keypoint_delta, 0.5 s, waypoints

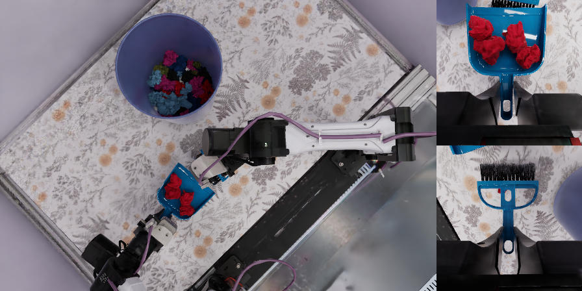R 36 822 20, -31 93 -21, -59 -2 81, 18. L -144 845 -149, 49 58 65, 76 8 -64, 21. Camera 970, 0 100 4, 100 0 0

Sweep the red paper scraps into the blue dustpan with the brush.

R463505461524512542546512514 L491516464480505511510511483
